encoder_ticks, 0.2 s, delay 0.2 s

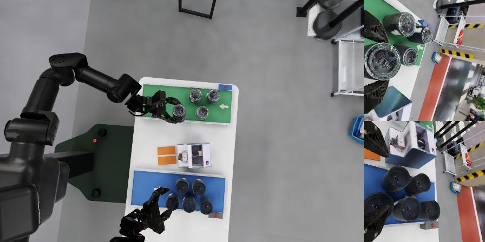R joints -43 -41 52 -113 -101 32 -53, 524 -36 178, 65 35 -67, 23 -94 -27, 94. L joints 13 60 8 -116 90 25 33, 524 387 176, 83 -1 -56, 17 -95 26, 69. Camera 542 259 1283, -2 8 -100, 99 11 -1
1554,1582,2641,760,902,2408,1444,94,2191,2734,2134,727,3074,2336,2418,69

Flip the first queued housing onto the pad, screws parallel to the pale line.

1590,1596,2593,768,841,2353,1563,94,2249,2660,2253,717,3199,2340,2365,29
